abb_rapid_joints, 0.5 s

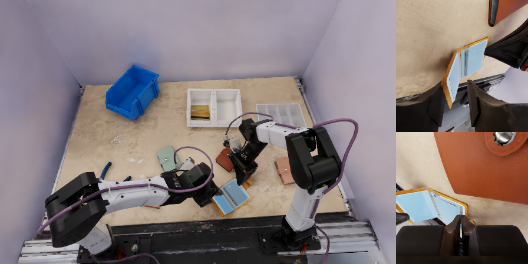R joints 16 109 63 -54 -29 -17, 214 -165 18, -29 43 -86, 42 -75 -51, 0. L joints -64 95 50 -11 -4 -93, 154 -65 53, 29 -48 -83, 42 -71 56, 34. Camera -90 3 864, 54 -2 -84, -5 -100 -1
T_ROB_R: MoveAbsJ [15.8,108.6,62.8,-53.8,-29.1,-16.6], vmax, fine, tool0;
T_ROB_R: g_MoveTo 0.0;
T_ROB_L: MoveAbsJ [-63.7,94.8,49.9,-10.8,-3.5,-93.1], vmax, fine, tool0;
T_ROB_L: g_MoveTo 34.0;

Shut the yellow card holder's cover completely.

T_ROB_R: MoveAbsJ [15.9,109.2,61.9,-51.8,-29.0,-16.6], vmax, fine, tool0;
T_ROB_L: MoveAbsJ [-63.5,98.4,49.3,9.8,-4.1,-92.3], vmax, fine, tool0;
T_ROB_L: g_MoveTo 34.6;
